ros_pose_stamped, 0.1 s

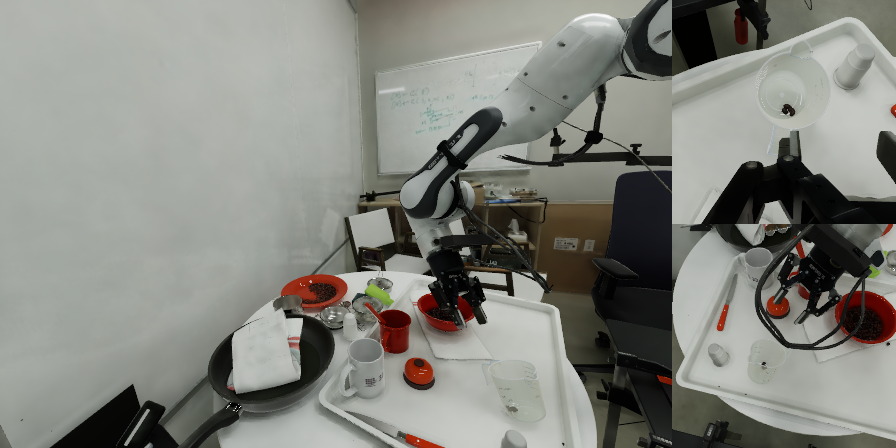R 462 -14 157, -52 47 -71, 55 82 15, 60. Camera 406 559 528, 55 -80 -25, -83 -55 -7
pose: {position: {x: 0.4621, y: -0.0137, z: 0.1569}, orientation: {x: -0.241, y: -0.894, z: -0.175, w: 0.335}}
gripper: {position: 0.0597}

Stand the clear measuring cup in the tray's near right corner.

pose: {position: {x: 0.4651, y: -0.0331, z: 0.1246}, orientation: {x: -0.280, y: -0.862, z: -0.144, w: 0.398}}
gripper: {position: 0.0701}
